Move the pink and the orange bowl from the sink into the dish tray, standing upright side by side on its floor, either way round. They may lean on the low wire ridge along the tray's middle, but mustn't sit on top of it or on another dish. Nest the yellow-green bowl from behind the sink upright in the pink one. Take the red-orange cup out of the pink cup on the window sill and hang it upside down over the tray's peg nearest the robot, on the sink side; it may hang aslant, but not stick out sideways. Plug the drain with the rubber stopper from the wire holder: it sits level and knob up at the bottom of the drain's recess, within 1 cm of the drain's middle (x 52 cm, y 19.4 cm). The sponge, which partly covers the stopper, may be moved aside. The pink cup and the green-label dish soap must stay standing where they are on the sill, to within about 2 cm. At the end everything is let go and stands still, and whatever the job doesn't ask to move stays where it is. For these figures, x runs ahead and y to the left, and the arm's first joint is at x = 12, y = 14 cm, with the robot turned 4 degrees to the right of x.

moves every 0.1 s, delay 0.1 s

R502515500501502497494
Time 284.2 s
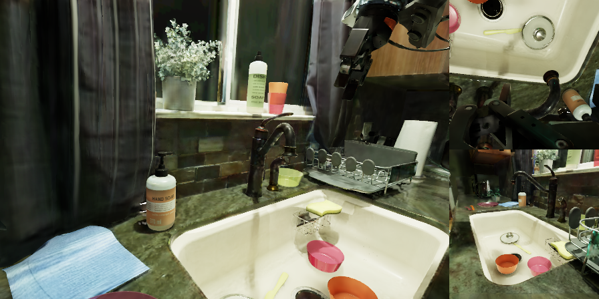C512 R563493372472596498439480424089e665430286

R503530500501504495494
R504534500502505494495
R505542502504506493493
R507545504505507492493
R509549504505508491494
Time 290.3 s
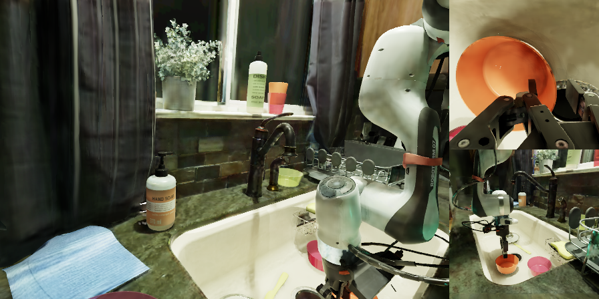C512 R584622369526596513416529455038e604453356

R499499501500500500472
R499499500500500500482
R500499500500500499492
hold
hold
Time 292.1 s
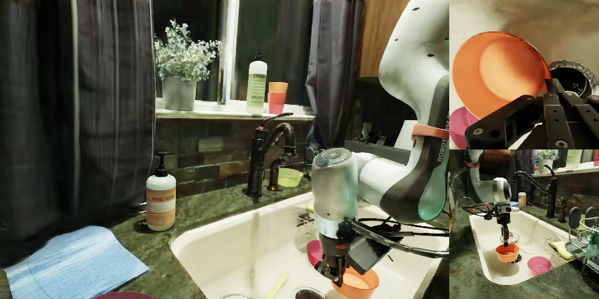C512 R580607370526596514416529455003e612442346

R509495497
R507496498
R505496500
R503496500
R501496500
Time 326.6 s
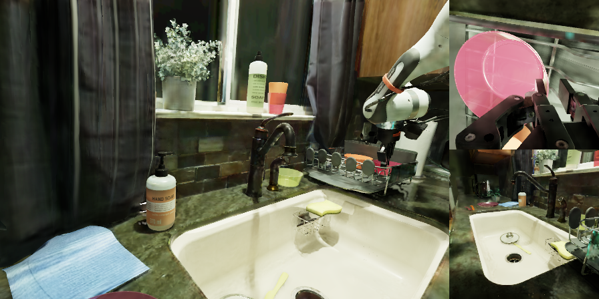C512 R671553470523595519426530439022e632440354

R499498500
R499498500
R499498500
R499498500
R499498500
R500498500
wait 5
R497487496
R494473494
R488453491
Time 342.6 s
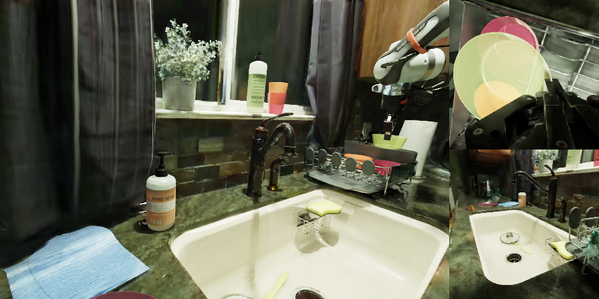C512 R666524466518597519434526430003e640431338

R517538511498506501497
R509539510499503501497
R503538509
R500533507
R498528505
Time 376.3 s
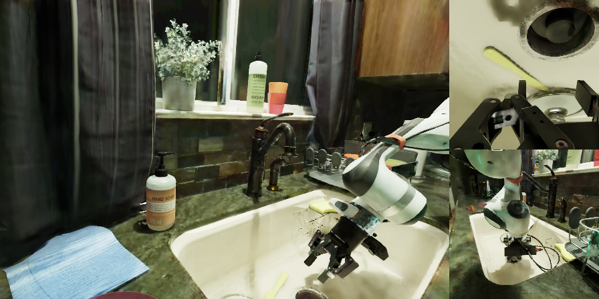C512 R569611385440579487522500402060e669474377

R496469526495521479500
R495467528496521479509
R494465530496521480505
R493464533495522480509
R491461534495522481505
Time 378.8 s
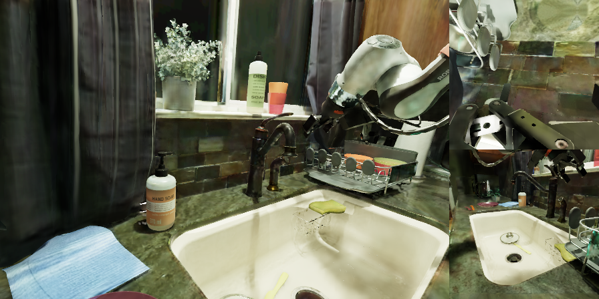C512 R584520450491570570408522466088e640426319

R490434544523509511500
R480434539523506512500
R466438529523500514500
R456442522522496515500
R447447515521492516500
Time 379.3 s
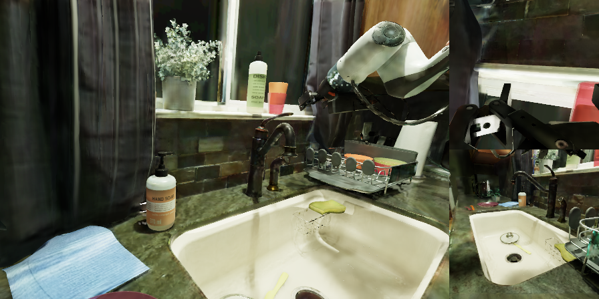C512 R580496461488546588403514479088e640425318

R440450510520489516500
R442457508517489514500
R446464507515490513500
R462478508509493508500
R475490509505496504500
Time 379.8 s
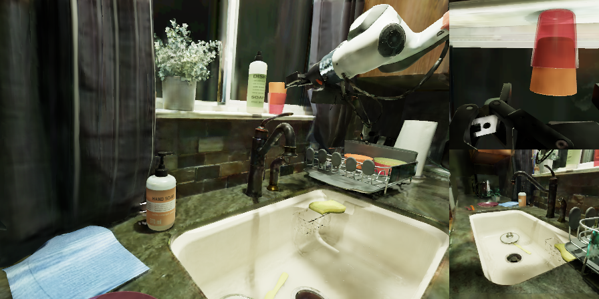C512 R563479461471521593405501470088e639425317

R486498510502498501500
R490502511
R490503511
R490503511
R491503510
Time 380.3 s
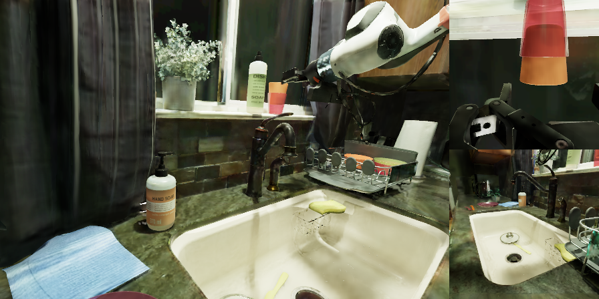C512 R560477461468518593405499468088e638426318

R493503507
R496502504
R498500501
R501498499
R502498498
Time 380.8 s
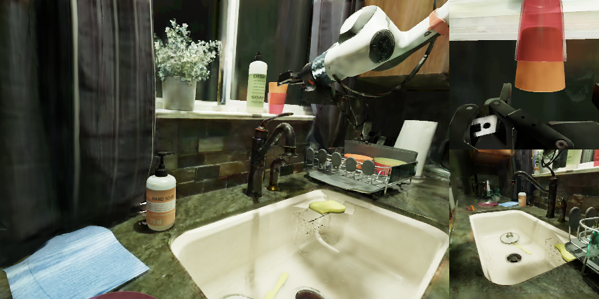C512 R558478464468518593406500467088e636426321

R502498498
R502499498
R502499498
R502499498
R502499498
R502499498
R502500498
R502500498
R502501498
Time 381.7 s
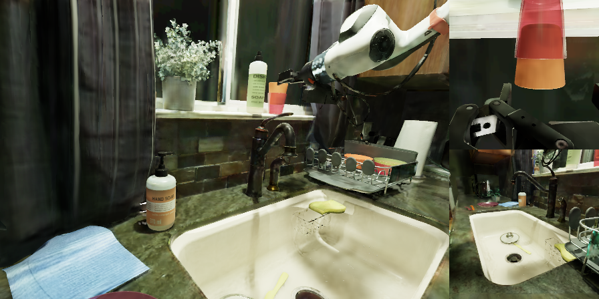C512 R558477464467517593406500467088e636426321

R502502498
R502502498
R502503498
R502502498
R501501499
hold
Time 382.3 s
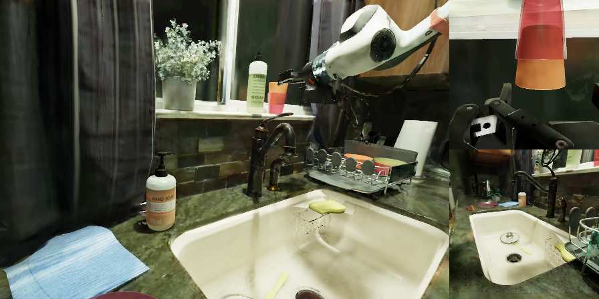C512 R558477463468518593406500467088e636426321

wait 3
R497501512
R494501524
R490502534
R485504542
R481508546
R479510547
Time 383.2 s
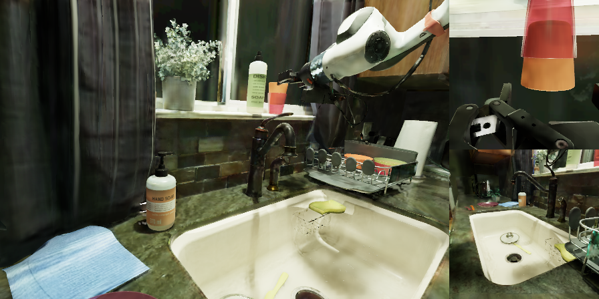C512 R559477468469517593405500468088e635427323

R480510545
R481509542
R485507532
R489505523
R492503516
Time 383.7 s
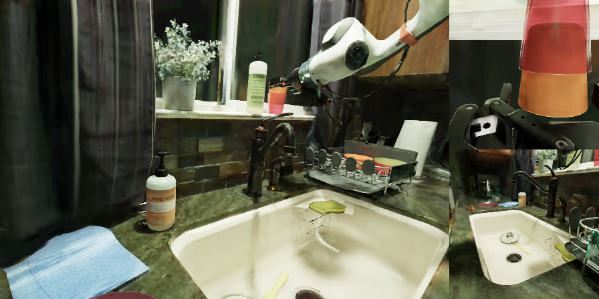C512 R554479480469517593405501468088e629431334

R494502512
R495501509
R496500506
R497500503500500501460
R498500500500500500460
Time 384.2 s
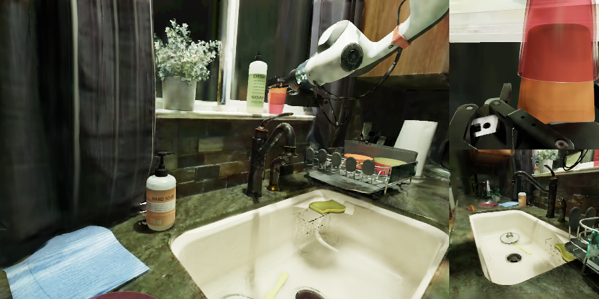C512 R552480483468518593405500467086e627432338

R499500498500500500460
R499499498500500500460
R500499498500500500460
R501500498500500500460
R501500498
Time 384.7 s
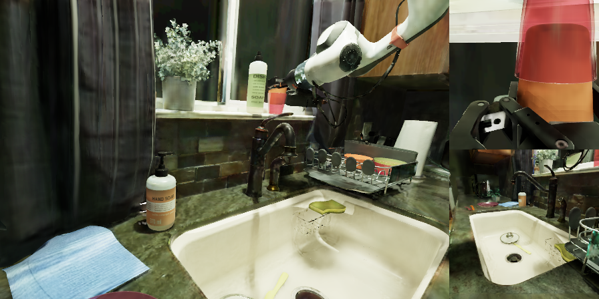C512 R552480483468518593406500467074e627433338

R501500498
R501500498
R501500498
R501490498
R502480498
R502468498
R502460498
R503457499
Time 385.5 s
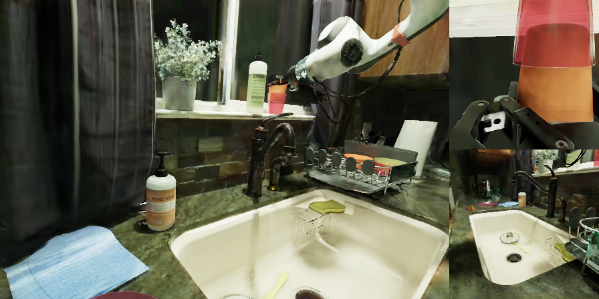C512 R551477483467518593406499467074e628432338

R503457500
R503470501
R503483501
R502494502
R502499502
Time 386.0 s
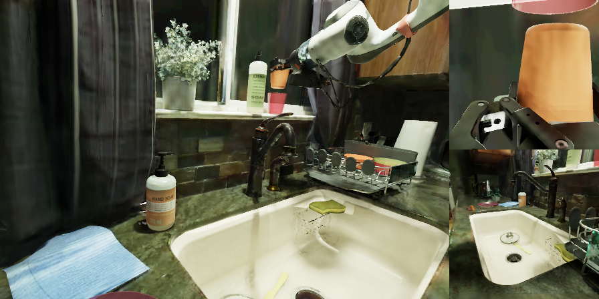C512 R552464482467517593406499467074e630431335

R502499502
R502499502
R501499502
hold
hold
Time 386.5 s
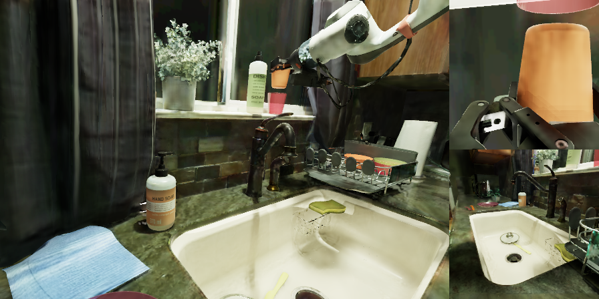C512 R553463482468518593406500467074e630431335

R498500500
hold
hold
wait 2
R507500488502501493490
R514500475504501487490
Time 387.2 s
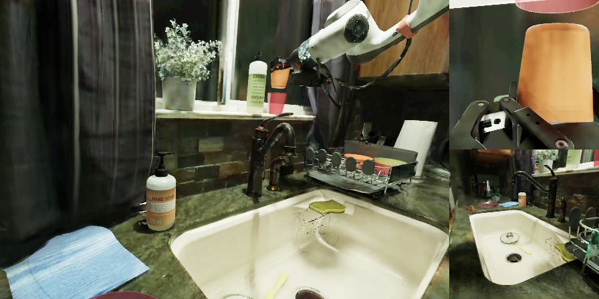C512 R552463482468518593406500467074e630431335

R516501473504502487490
R523500462505503484490
R529500456506504482490
R529501457506504483490
R533503453506505480490
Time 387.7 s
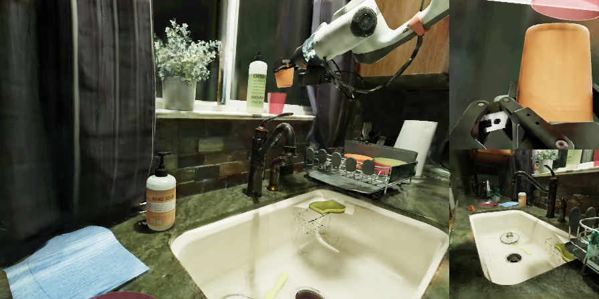C512 R555463475470519594408520467074e633428328

R536505451507505477490
R537510454507505474490
R537514458507505472490
R536518467506506472490
R535520474506506471490
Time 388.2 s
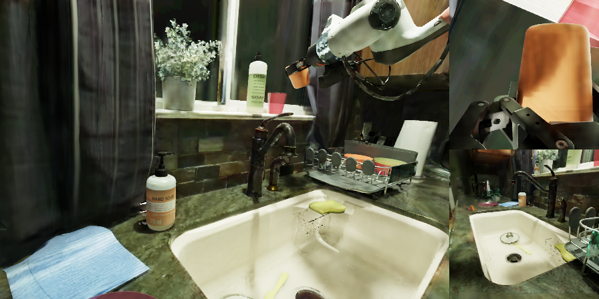C512 R564464464477519595416545471074e640425317

R535521480506506471490
R534521482506506470490
R534520483506506470490
R533519483505506470490
R533519483505506471490
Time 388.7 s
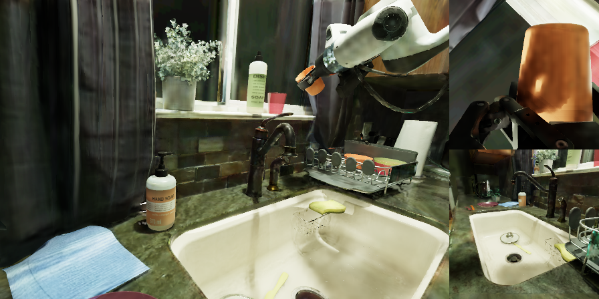C512 R574472460489520597439576478074e643425310

R533518483506506471490
R533517483506506471490
R533516483506505470490
R532515483507505470490
R532514483507504470490
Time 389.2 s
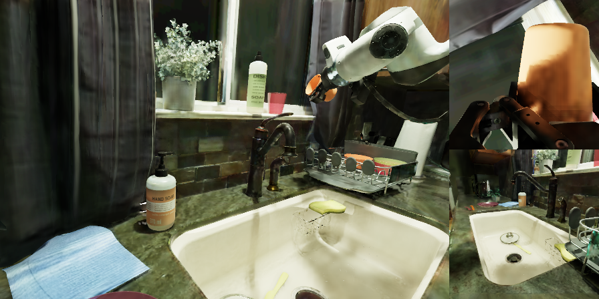C512 R583480457501518598468593484074e643425308

R531513483508504469490
R531512484508503469490
R530512483507503469490
R529512483506503470490
R529513483505504470490
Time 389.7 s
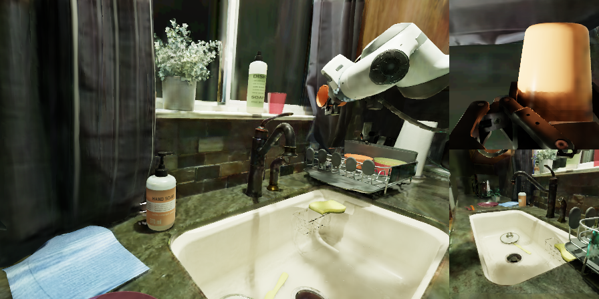C512 R592488455510511599503599488074e643425306

R528513483505504470490
R527514483504504470490
R526515483502504470490
R525517484501505470490
R525518485500505470490
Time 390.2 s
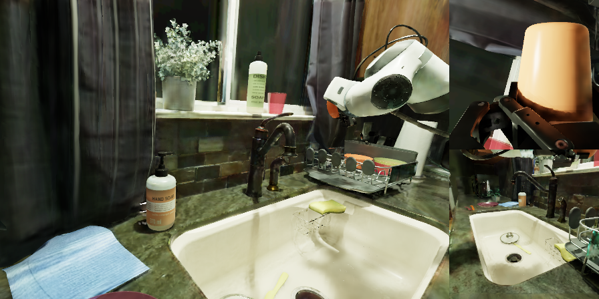C512 R602496451519507598537592486074e642425306

R525520486499506471490
R525522486498507471490
R525522486498508471490
R524523486497508472490
R524523486497508472490
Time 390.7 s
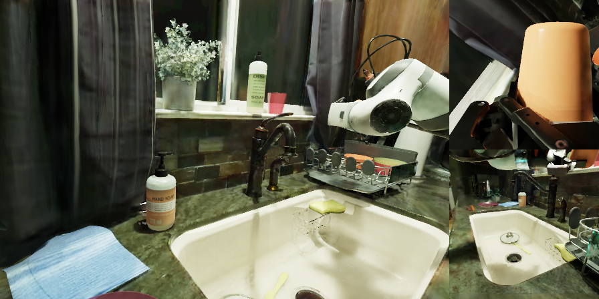C512 R610505447528503596566571478074e640425309

R524522486497508472490
R524522486498508472490
R523522486498508472490
R523522487497508473490
R522521487497508473490
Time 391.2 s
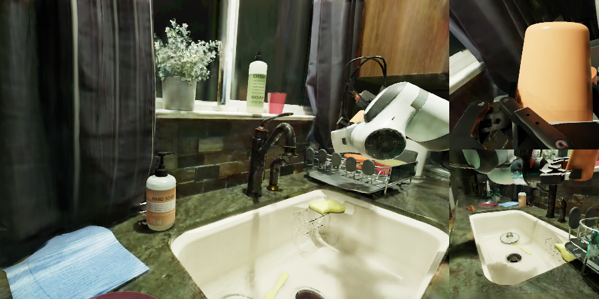C512 R619515444538498593584542466074e636426317

R516513490499505481490
R513511491500504482490
R512508491500504484490
R512507491500504484490
R509504491501503488490
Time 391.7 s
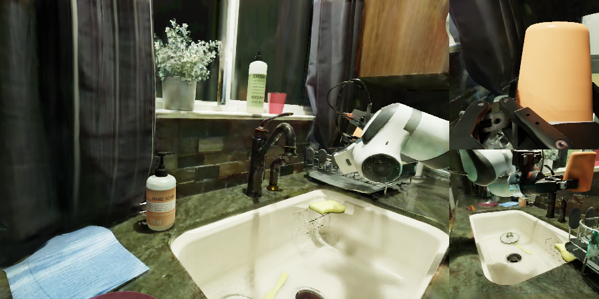C512 R624523442543493590589520459074e632428325

R507503492502502490490
R506501492502501491490
R505500492502501491490
R505499492502501492490
R505499492502501492490
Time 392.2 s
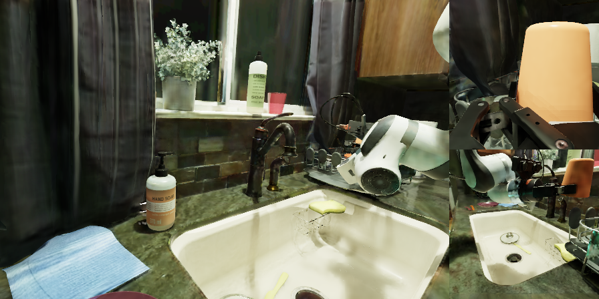C512 R628527441546489588589505454074e629430331

R505499492502501493490
R503497493503500495490
R501495494503499497490
R500493495503499498490
R499491495504499499490
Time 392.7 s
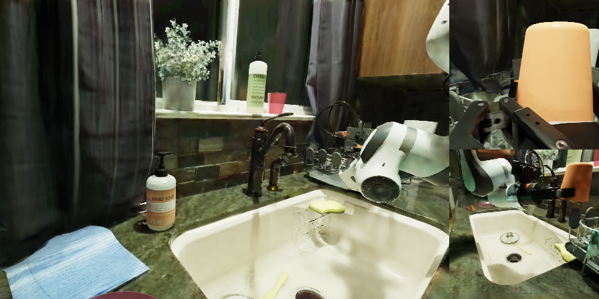C512 R630530440547488587588498453074e628431335

R499490495504499500490
R499490495504499500490
R499493495503499500490
R500495496
R501497497
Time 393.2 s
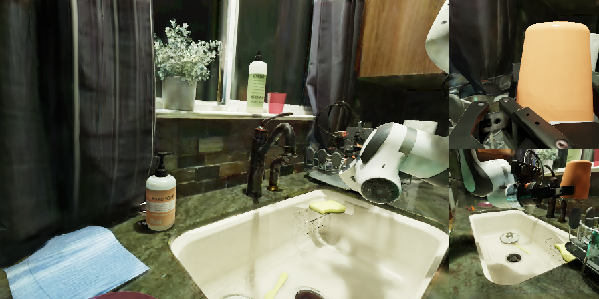C512 R629528439546485587588497453074e628431335

R501497498
R501498499
R501498499
hold
hold
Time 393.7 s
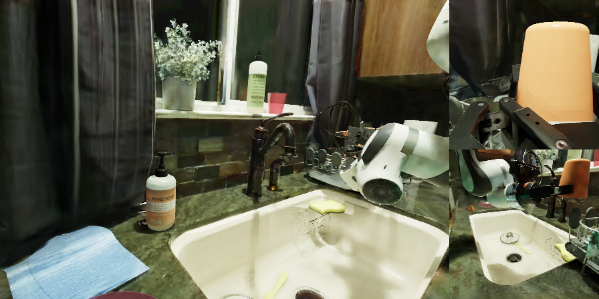C512 R629527438546484587588498453074e628431334

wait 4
R499501501
R499501501
R499501501
R499501501
R499501501
R499501501
R499501501
R499504501
R499507501
R499508501
R499511502
R499513502
R499513502
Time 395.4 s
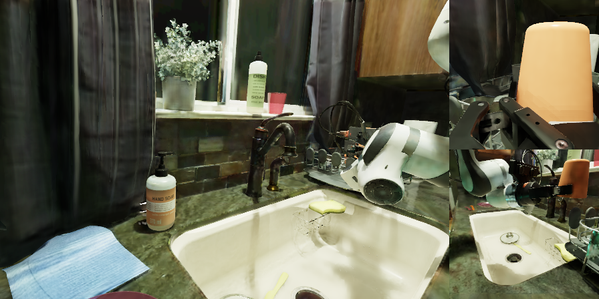C512 R630528438546485587588498453074e628431334

R498513502501499499490
R498513503
R498511504
R499511504
R498510504
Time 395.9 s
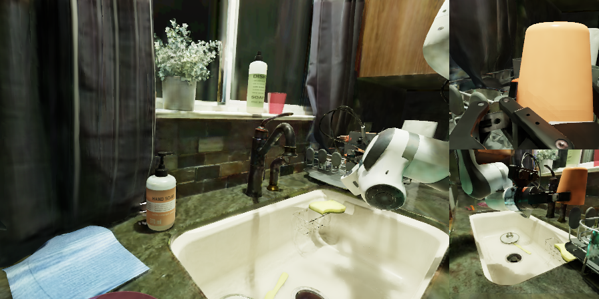C512 R630532438546486588589498454074e627432337

R498509505
R498510505
R497510506
R497509506
R497510506
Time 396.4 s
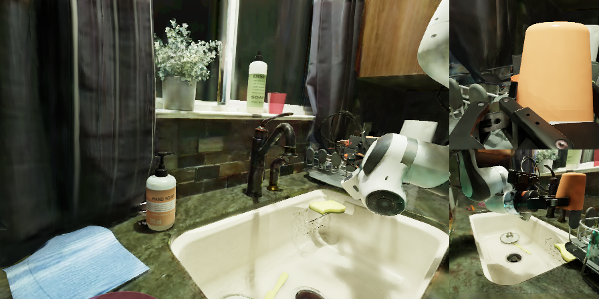C512 R630535437546486588589498454074e626434340

R497510506
R497509506
R497510505
R497511505503500499490
R497510505503500499490
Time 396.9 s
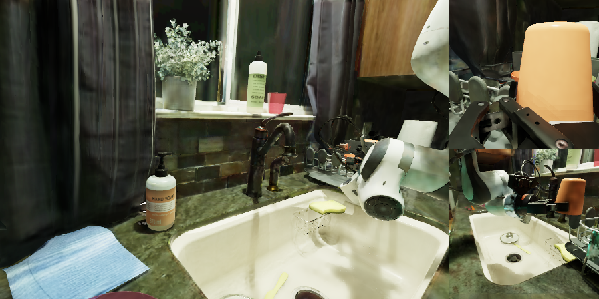C512 R630538437546486588589498454074e625435343

R497511505
R498511505
R498510505
R498511505
R499511505
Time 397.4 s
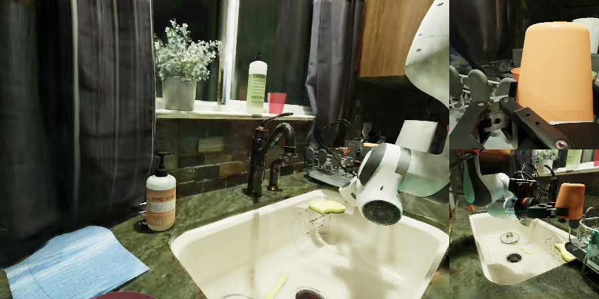C512 R630541438546486588589499454074e623437346

R499510505502500498490
R500511505502500498490
R500511505502500498490
R501510505503500498490
R501511506503500498490
